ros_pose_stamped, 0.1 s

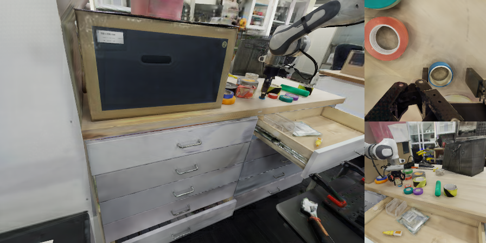R 670 -138 22, -2 1 -100, -57 82 2, 51. Camera 33 705 311, 78 -42 -47, -43 -90 10
pose: {position: {x: 0.6705, y: -0.1377, z: 0.0217}, orientation: {x: 0.299, y: -0.954, z: -0.008, w: 0.008}}
gripper: {position: 0.0506}

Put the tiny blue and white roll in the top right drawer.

pose: {position: {x: 0.6778, y: -0.1422, z: 0.0144}, orientation: {x: 0.295, y: -0.956, z: 0.000, w: 0.003}}
gripper: {position: 0.0463}
